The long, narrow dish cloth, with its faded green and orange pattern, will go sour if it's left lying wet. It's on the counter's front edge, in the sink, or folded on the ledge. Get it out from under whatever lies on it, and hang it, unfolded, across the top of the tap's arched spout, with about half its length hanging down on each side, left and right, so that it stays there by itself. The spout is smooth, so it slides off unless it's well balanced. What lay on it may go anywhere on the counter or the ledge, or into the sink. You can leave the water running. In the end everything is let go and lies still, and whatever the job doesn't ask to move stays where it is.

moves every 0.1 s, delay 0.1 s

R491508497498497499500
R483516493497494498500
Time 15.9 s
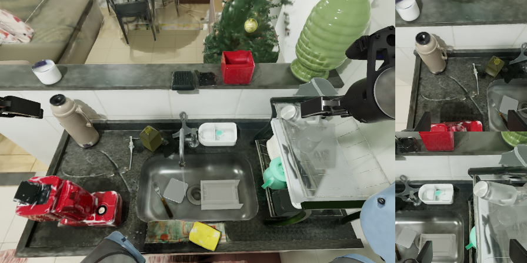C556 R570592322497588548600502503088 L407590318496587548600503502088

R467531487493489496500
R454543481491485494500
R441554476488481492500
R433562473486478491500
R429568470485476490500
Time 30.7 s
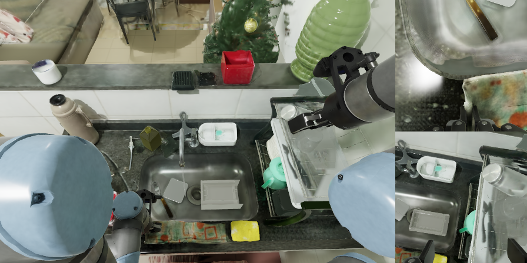C556 R569603320499594534598494519084 L454720278499600493600500494009

L513409506500498500491
L520402509
L526399512500497500491
L535402517
L543405522
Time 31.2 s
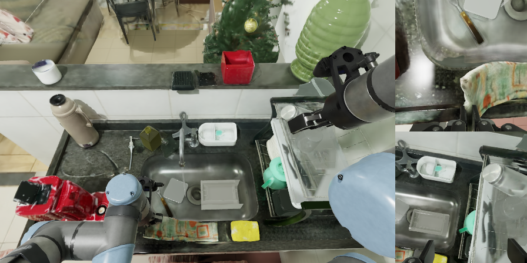C556 R569603320499594534598494519084 L459694281499600493600500496009

L550409527500497500491
L554412531
L557414533
L559416535500498499491
L562422540500498499491
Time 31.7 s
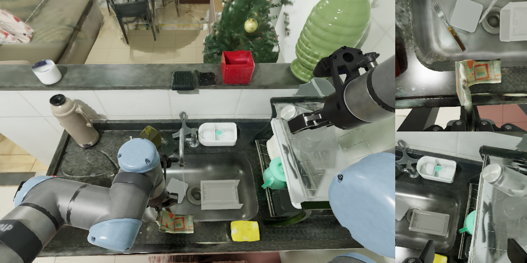C556 R569603320499594534598494519084 L473668289500600493600500499009

L565428545500497499491
L568441554
L570452562
L561462574500498500491
L552469584
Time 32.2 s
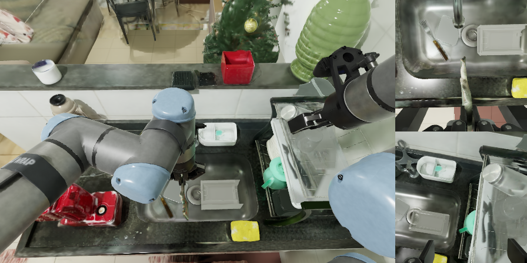C556 R569603320499594534598494519084 L493647303500600492600500501009

L533474592
L516477598
L503480595
L495483590
L492486574
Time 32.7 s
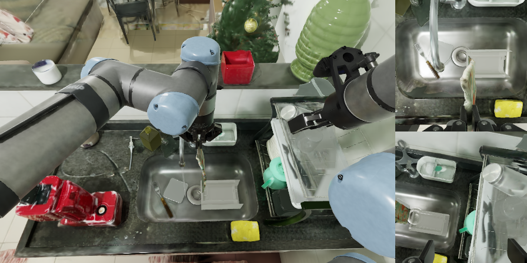C556 R569603320499594534598494519084 L502639330501600492600500502009

L492489560
L494493540
L496496525
L498498515
L498499508
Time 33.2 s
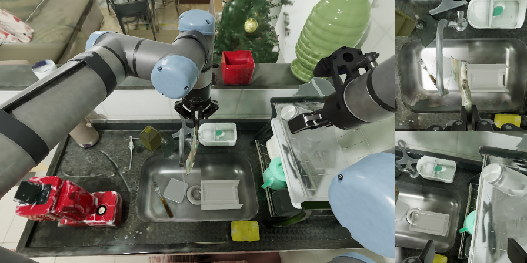C556 R569603320499594534598494519084 L500636346501600492600500502009

L499499505
L499499503
hold
hold
hold
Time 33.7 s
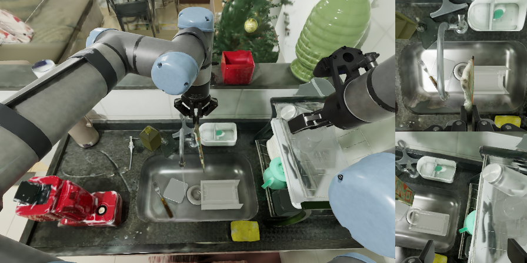C556 R569603320499594534598494519084 L500636348501600492600500502009

hold
hold
hold
hold
hold
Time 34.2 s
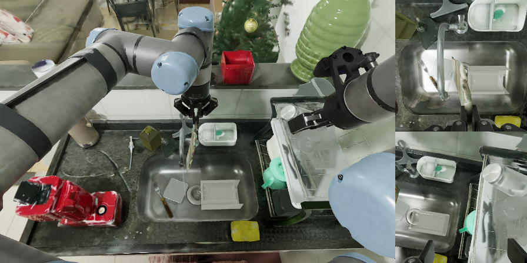C556 R569603320499594534598494519084 L500636348500600492600500502009

hold
hold
hold
hold
hold
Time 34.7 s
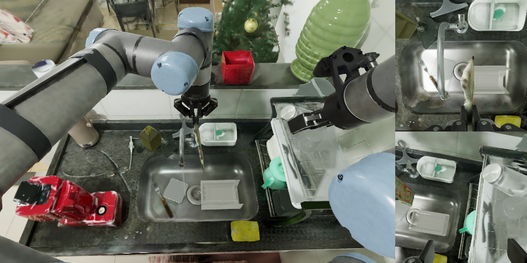C556 R569603320499594534598494519084 L500636348500600492600500502009

hold
hold
hold
hold
hold
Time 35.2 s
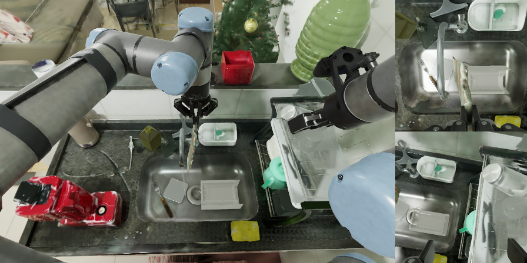C556 R569603320499594534598494519084 L500636348500600492600500502009

hold
hold
hold
hold
hold
